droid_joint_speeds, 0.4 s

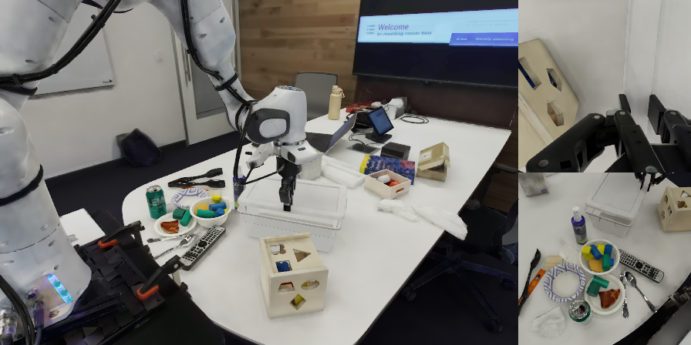R joints 0 36 -13 -117 13 152 42, 580 -134 168, 1 -1 -100, 90 43 1, 24. Camera 0 -570 635, 65 62 -44, 69 -73 -1

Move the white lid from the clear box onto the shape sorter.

[-0.13, -0.21, -0.05, -0.28, -0.03, 0.07, -0.29, 0.99]
